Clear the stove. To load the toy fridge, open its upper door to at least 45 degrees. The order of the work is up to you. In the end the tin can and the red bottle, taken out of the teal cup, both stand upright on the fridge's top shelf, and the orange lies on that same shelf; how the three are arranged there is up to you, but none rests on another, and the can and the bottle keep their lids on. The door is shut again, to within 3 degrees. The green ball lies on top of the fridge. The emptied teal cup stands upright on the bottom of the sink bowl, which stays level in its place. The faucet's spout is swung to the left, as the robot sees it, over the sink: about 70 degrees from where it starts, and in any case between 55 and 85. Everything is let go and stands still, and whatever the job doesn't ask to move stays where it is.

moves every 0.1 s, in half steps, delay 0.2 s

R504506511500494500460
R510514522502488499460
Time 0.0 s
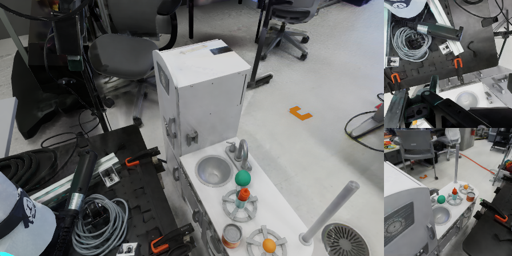C546 R450559350479598501480495598087e366489282

R524534553503468497460
R537550580505452496469
R550574616506428493478
R561588639506412493487
R569596656506398493500
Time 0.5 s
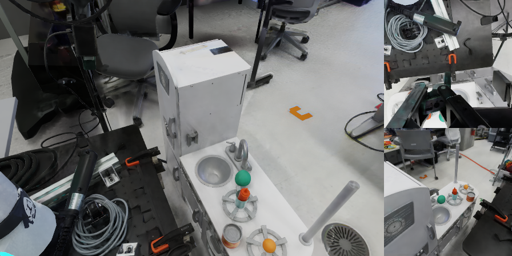C546 R452564357482598500465493593052e372486284

R577598663506390493500
R581600670506386493500
R585600673506384493500
R585602675508386493500
R586602677508386493500
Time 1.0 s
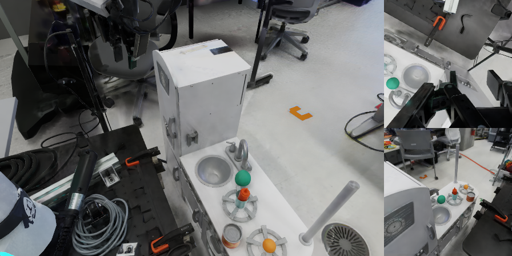C546 R461580381489599497419493558044e393477297

R581596670508394493500
R578590663508402493500
R568576641507418495500
R561564622507432495500
R548542593505450496500
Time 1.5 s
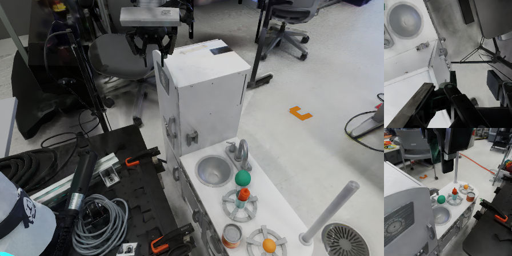C546 R475601412497600497401497487044e421480322

R538526571505464496500
R527510548503478497500
R518498532502486495500
R514492520502492495500
R511492513502494495500
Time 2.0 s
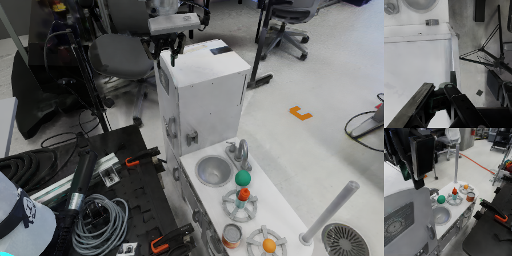C546 R481609425498600499408498462044e432487333

R511492511
R510494509
R507494508
R505496507
R501498504
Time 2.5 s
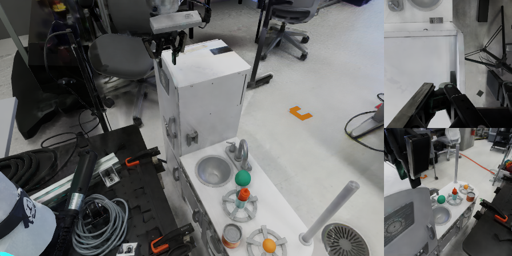C546 R482609426500600499409499459044e433487333

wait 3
R503518501
R505534502
R508556503499502503500
R510572505
R510568503
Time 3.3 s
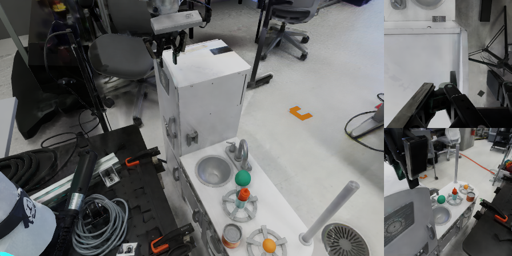C546 R483610427501600500409501458044e434488334

R511556502
R499534498499512498482
R489514493499518498482
R462500484499534498485
R436496473499546498494
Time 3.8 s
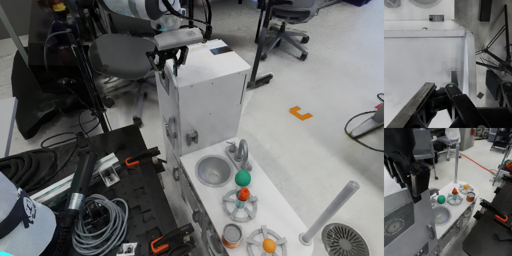C546 R483621428499600500409499458041e438492338

R414494464499556498500
R396490458499560498500
R389488461499564498500
R386486464499566498500
R387484472500566500500
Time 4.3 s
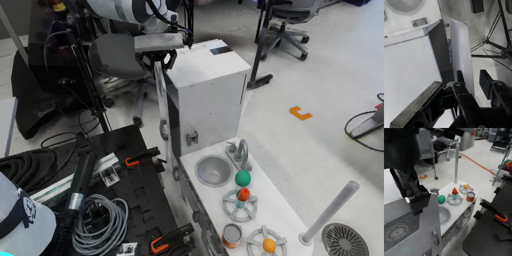C546 R474623428499600500402499481026e434491338

R390484480502568499500
R393486489503568501500
R396486496503568501500
R404488502501564502500
R412488505501560502500
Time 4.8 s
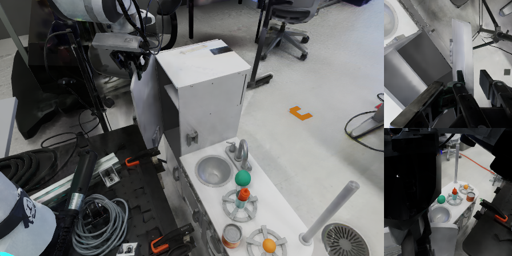C546 R452622428501600500402501521026e425487337

R434490501501550502500
R452490499501540502500
R476490492499526503500
R500500500500500500500
hold
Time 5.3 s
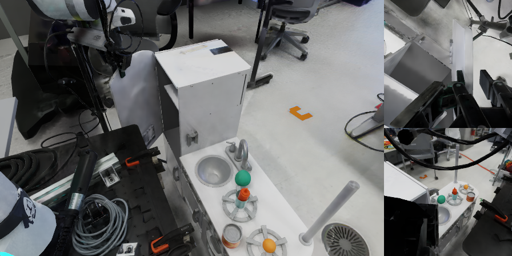C546 R439622432501600500411501546026e421486338

hold
hold
hold
R501488491501504502518
R502476482499508503518
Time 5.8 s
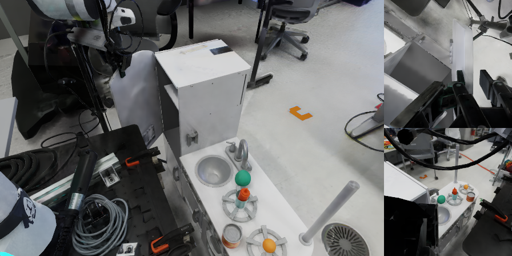C546 R439622432501600500411501545026e421486338

R498448473499510503515
R497420463499512503507
R506418447498514501520
R516426434499518496520
R546462408498526488520
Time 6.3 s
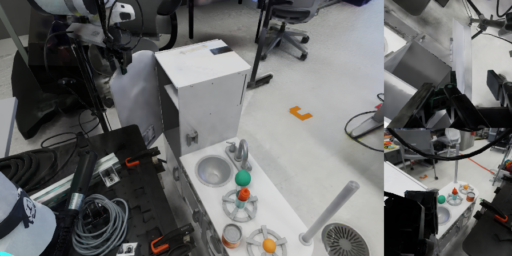C546 R439619432501600501411501546044e420485336

R575494386497538482513
R607522365498548471505
R630536357501554463500
R637542354502558461500
R637542354504560460500
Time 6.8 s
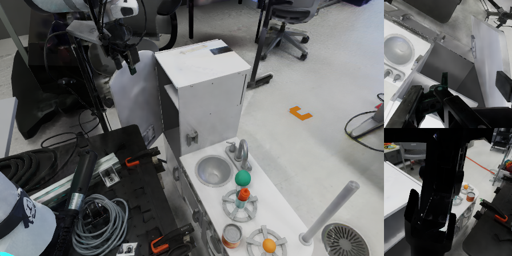C546 R452613419513599499421511561064e417481327

R634540357506562459500
R633538360506562459500
R631542365507560461500
R630550370507558463500
R629562372509556467500
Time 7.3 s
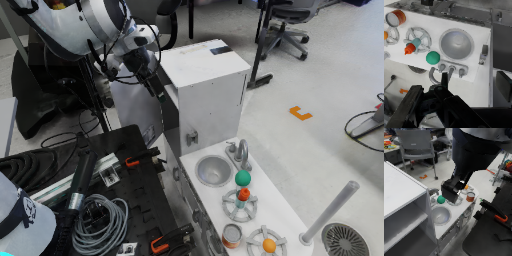C546 R480621394539592490453529583064e422481324

R630572374510554470500
R629582379512552474500
R630590387512548476500
R628602392514542482500
R625612395516538485500
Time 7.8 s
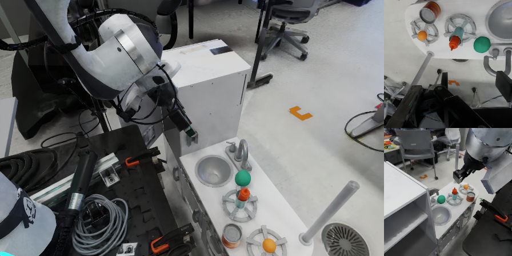C546 R504632370553582479488531594064e433485328

R621622397520534490500
R618630400521532492500
R613638402522528496500
R610644405523526498500
R608646408525524499500
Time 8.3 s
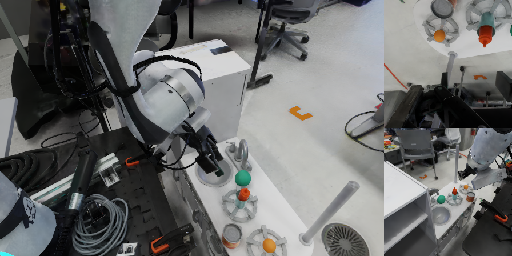C546 R526651349556579475511523597064e451499334

R610648407526524501500
R610648412526524501500
R607646415526524501500e615644390
R595632430526520501500e595632379
R586616438524518502500
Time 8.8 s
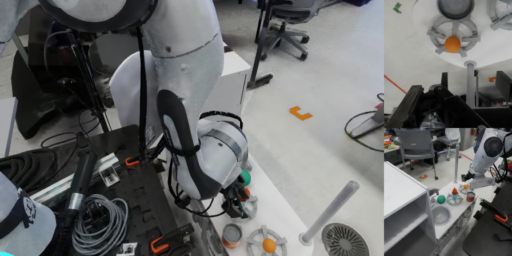C546 R545675330554581477524512596064e472520329

R569582455519514499500
R552556474515510499500e532568420
R533530498512506498500e518540446
R520514507508504499500
R516502503
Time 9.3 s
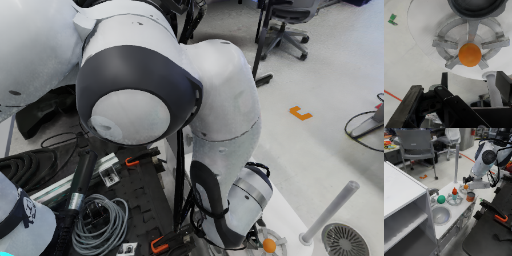C546 R557693318551584481532502595064e484538313

R511496500
R508496499
R505496496
R503498492
R502498493
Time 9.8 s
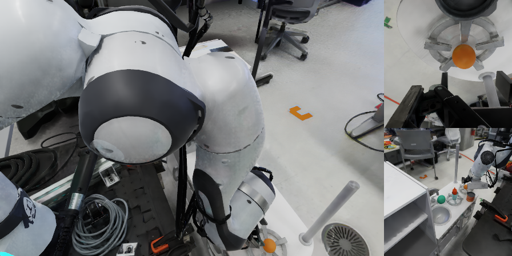C546 R559695320551584483533500594064e485541310

R502498493
R500500496
hold
hold
hold
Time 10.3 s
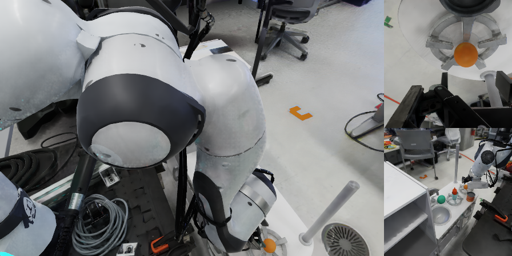C546 R559694319551584482533500594064e486541309

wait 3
R504514499
R511530496
R528566494
R543596490500498500500e516612468
R548602486e513622465
R547598484
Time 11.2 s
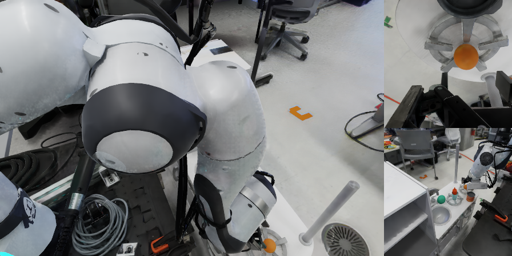C546 R561698319551584482533500594064e486545308

R540574487
R535552495
R526530507
R518516513
R509508514
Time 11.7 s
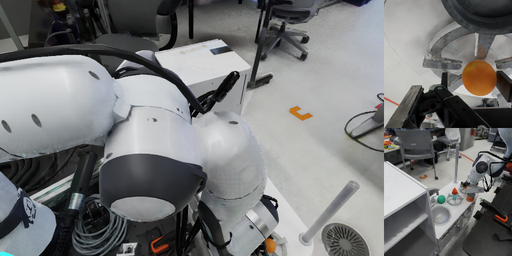C546 R566711315551584480534502594064e488560304

R506506511
R502504510
R501506508
R500506506503498501460
R501504502501500502460
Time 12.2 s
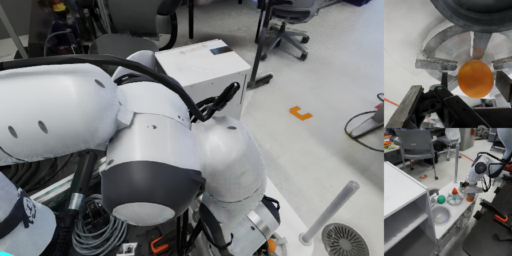C546 R568712316552584481533501594064e487563304

R499504498500500500460
R499502498500500500460
R499502498500500500460
R499502496500500500460
R499502496500500500460
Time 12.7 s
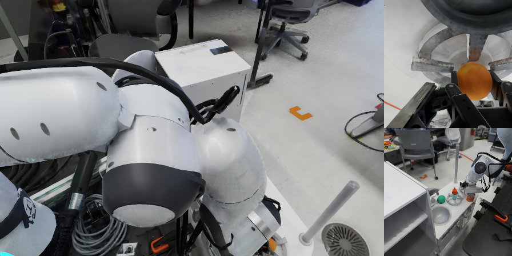C546 R569713317551584482533500594041e487563304

R499502496500500500460
R499486498
R497470499
R491434510
R484400521
R459368545496496501490
R435348565494492502490
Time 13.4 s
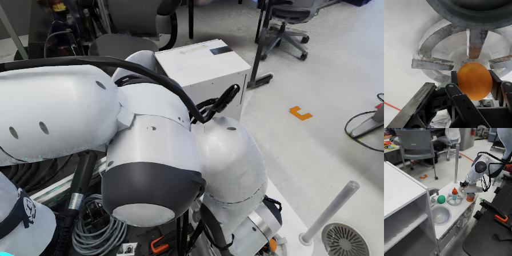C546 R569711317551584483533499595041e487561304

R398340587491482505490e469308542
R372340597488476509490e453304545
R354342594486470509490
R347344588482468509490
R345348582481466507490
